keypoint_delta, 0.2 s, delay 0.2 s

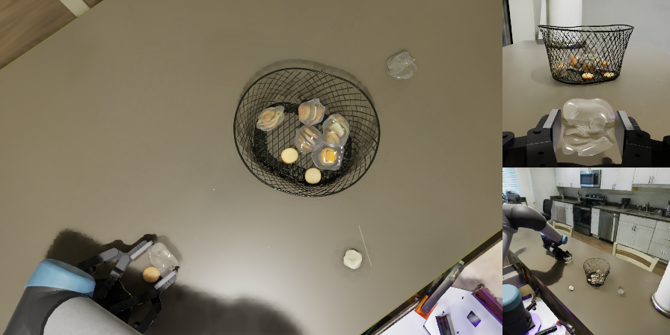R -133 959 -18, 76 12 63, 64 0 -77, 43. Camera 1004, 0 99 13, 100 0 0

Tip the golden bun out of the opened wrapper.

R501486502503529488490529503
